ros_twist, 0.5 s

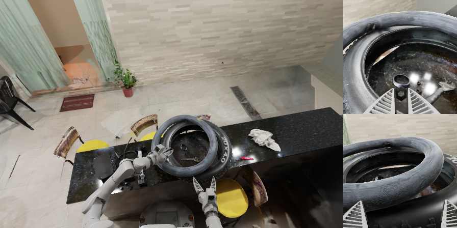R 359 -264 156, 94 -1 -35, -1 -100 0, 119. L 571 -52 165, 61 -57 -55, -68 -73 1, 16. Camera -57 -53 1269, 67 -1 -75, -2 -100 -1

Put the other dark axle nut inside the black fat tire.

right_twist: {linear: {x: 0.000, y: 0.000, z: 0.000}, angular: {x: 0.00, y: 0.00, z: 0.00}}
right_gripper: {position: 0.119}
left_twist: {linear: {x: 0.008, y: -0.131, z: -0.060}, angular: {x: 0.23, y: 0.25, z: 0.17}}
left_gripper: {position: 0.000}
